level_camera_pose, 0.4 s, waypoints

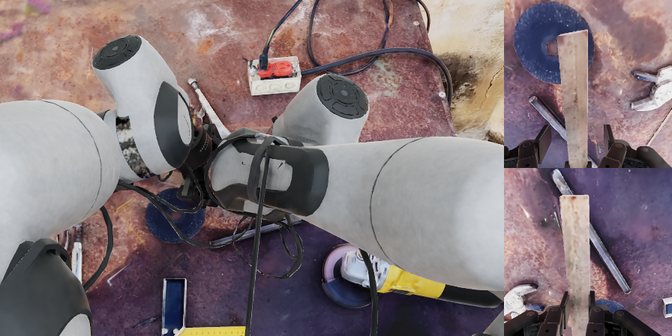R 0 878 408, -30 95 7, -23 0 -97, 23. L -62 881 423, 30 95 -8, 23 0 97, 62. Camera 968, 0 89 46, 100 0 0
R500719352470595507477500403023 L485720356530595492523500597062

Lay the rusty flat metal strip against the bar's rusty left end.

R500720352470595507477500403000 L484720356530595492523500597063
